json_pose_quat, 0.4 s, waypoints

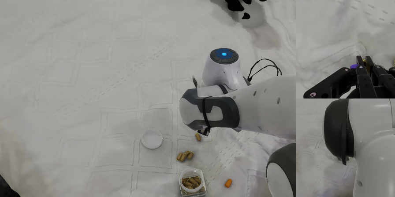R 648 -279 49, 1 -1 -100, -45 90 -2, 9. Camera 268 243 1011, 49 -37 -79, -61 -80 0
{"arm": {"position": [0.648, -0.279, 0.049], "rotation": [0.004, -0.229, 0.973, -0.007], "gripper": 0.009}}

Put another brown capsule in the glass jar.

{"arm": {"position": [0.565, -0.157, 0.149], "rotation": [-0.007, -0.226, 0.972, -0.069], "gripper": 0.000}}
